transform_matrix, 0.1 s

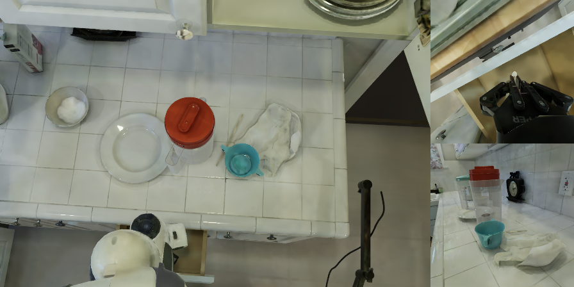R 237 42 93, -17 1 -99, 50 86 -8, 11. Camera 229 -123 1378, 27 0 -96, 2 -100 0
matrix: -0.847 0.504 -0.168 0.237 0.510 0.860 0.009 0.042 0.149 -0.078 -0.986 0.093; gripper: 0.011

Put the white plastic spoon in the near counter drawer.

matrix: -0.877 0.470 -0.100 0.238 0.471 0.882 0.013 0.042 0.094 -0.035 -0.995 0.076; gripper: 0.000
